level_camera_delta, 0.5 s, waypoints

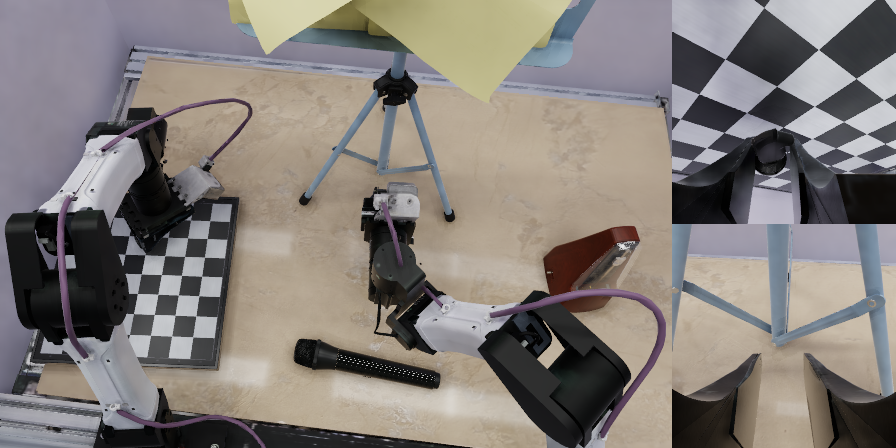R 88 791 408, 6 2 100, 100 -1 -5, 32. L -327 866 358, -7 99 -9, 61 -3 -79, 24. Camera 918, 0 91 41, 100 0 0

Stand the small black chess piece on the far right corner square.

R500500500500500500501 L531484519532498462493
